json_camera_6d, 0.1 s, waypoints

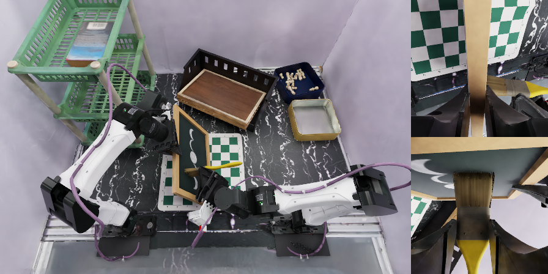R -5 122 819, -71 -24 66, -48 -52 -71, 37. L -96 45 833, 42 28 87, 90 -27 -35, 15. Camera 948, -2 -50 -86
{"right": {"position": [-0.005, 0.122, 0.819], "rotation": [-0.514, 0.819, -0.255, -0.481, -0.522, -0.705], "gripper": 0.037}, "left": {"position": [-0.096, 0.045, 0.833], "rotation": [-0.136, -0.922, 0.362, 0.899, -0.268, -0.346], "gripper": 0.015}}

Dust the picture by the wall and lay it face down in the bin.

{"right": {"position": [0.017, 0.153, 0.852], "rotation": [-0.477, 0.831, -0.287, -0.516, -0.529, -0.674], "gripper": 0.000}, "left": {"position": [-0.094, 0.043, 0.833], "rotation": [-0.142, -0.924, 0.356, 0.891, -0.276, -0.361], "gripper": 0.000}}
